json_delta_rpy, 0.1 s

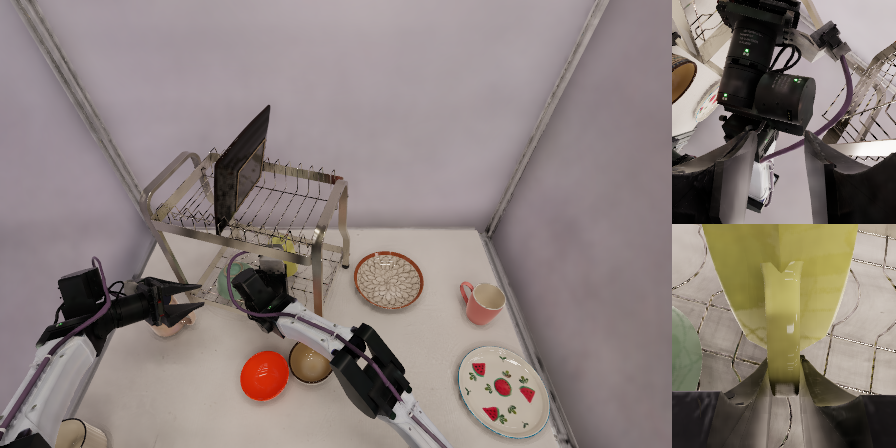R 491 109 80, 92 -5 -39, -4 -100 4, 15. L 342 260 240, 63 -65 -43, 61 6 79, 33. Camera -51 -56 877, 69 1 -72, 1 -100 0

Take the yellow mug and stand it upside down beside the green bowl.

{"right": {"position": {"x": -1.2, "y": -1.2, "z": -5.6}, "rotation": {"roll": -0.5, "pitch": 0.4, "yaw": 0.0}, "grip": 0.00}}
